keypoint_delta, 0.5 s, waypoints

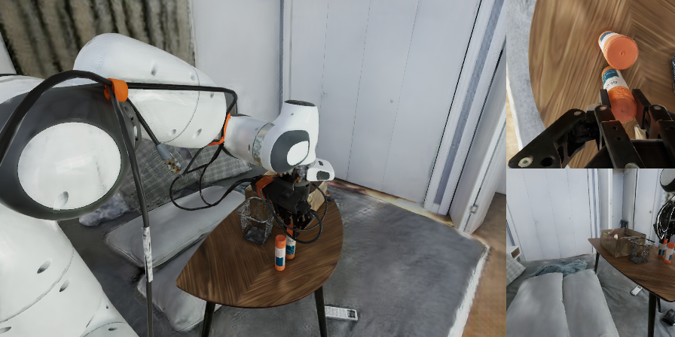R 92 502 591, -1 100 -1, -70 0 72, 28. Camera 603, -1 47 88, 100 2 0

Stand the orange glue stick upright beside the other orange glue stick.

R504508505518500490488500517
